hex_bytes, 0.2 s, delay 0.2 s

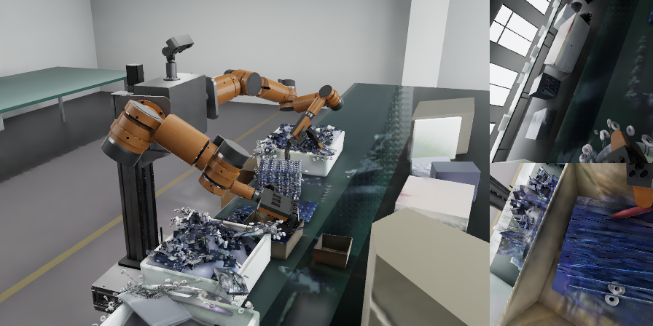R 138 859 1625, -19 92 35, -65 -39 65, 33, tips -96 -78 145, -94 -110 145, -68 -124 140, -38 -90 42, -19 -109 34. L 346 741 2203, 73 64 -26, -59 37 -72, 151, tips -95 46 167, -184 208 114, -160 232 110, -37 90 43, -18 109 35. Camera 901, 0 34 94, 100 0 0

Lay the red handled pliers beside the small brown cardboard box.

80B7F27F9800800800CA9800800800800800800800800800800800800800800800800800800800800800000800800800800800800800800800800800800800800800
